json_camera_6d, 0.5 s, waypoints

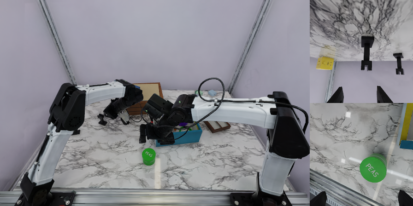R -16 158 611, -41 60 69, 90 17 39, 89. L -249 50 796, -66 31 68, -37 65 -66, 45. Camera 658, 1 -76 -64
{"right": {"position": [-0.016, 0.158, 0.611], "rotation": [-0.117, -0.781, 0.613, 0.904, 0.171, 0.391], "gripper": 0.089}, "left": {"position": [-0.249, 0.050, 0.796], "rotation": [0.652, 0.691, 0.312, -0.373, 0.651, -0.661], "gripper": 0.045}}

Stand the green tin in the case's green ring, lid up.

{"right": {"position": [-0.012, 0.190, 0.622], "rotation": [-0.198, -0.757, 0.622, 0.969, -0.054, 0.243], "gripper": 0.089}, "left": {"position": [-0.265, 0.061, 0.805], "rotation": [0.586, 0.746, 0.315, -0.380, 0.597, -0.706], "gripper": 0.044}}
